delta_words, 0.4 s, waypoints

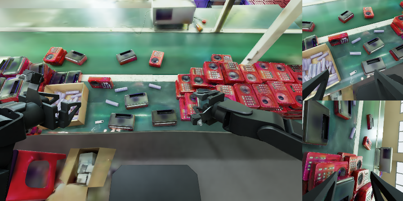R 171 443 256, -47 55 69, -12 -82 57, 57. L -258 355 202, 25 64 73, 94 1 -33, 78. Base. Camera 597, 0 86 50, 100 0 0

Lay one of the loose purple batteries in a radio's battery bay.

R right 42 up 18 near 9 tipaway 1 open 1 L right 0 open 1 B500500500
